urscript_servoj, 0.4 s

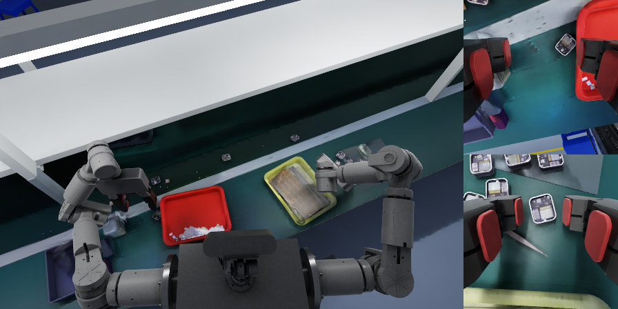R joints 21 78 -49 -95 -97 -71 -40, 516 -558 25, 28 -50 -82, -87 -49 0, 71. L joints -149 -63 127 -111 -73 133 -66, 377 426 122, -3 0 -100, -2 -100 0, 106. Camera -115 13 1293, 53 -1 -85, -5 -100 -2
servoj([0.3586, 1.3600, -0.8591, -1.6520, -1.6947, -1.2316, -0.6907]) # right
rq_move(85) # right
servoj([-2.5990, -1.0911, 2.2114, -1.9346, -1.2781, 2.3227, -1.1435]) # left
rq_move(0) # left

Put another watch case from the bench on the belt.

servoj([0.3433, 1.3729, -0.8521, -1.6192, -1.6910, -1.2357, -0.7036]) # right
rq_move(126) # right
servoj([-2.6048, -1.0963, 2.2144, -1.9256, -1.2742, 2.3220, -1.1405]) # left
